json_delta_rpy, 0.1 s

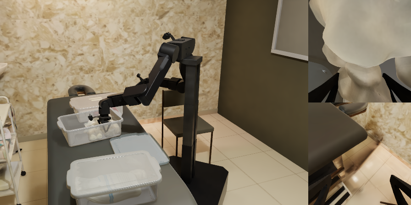R 612 -272 90, 85 -9 -51, -1 -99 16, 99. L 421 567 51, -9 21 -97, 75 -63 -20, 71. Base. Camera -546 1942 845, 38 -86 -34, -91 -41 0

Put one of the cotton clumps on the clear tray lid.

{"left": {"position": {"x": -2.8, "y": -0.3, "z": 8.5}, "rotation": {"roll": -1.1, "pitch": 0.6, "yaw": 1.2}, "grip": 0.31}}
